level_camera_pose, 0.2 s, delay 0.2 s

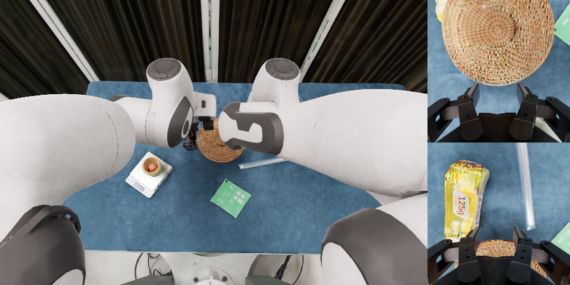R 110 765 338, -8 100 -2, -1 -2 -100, 46. L -64 760 335, 11 99 -2, 0 -2 -100, 54. Camera 851, 0 92 38, 100 0 0
R528691335492600498499498400046 L484690334511599498500498400054

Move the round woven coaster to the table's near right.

R540688322487599500500500400046 L502689322513599501500501400054
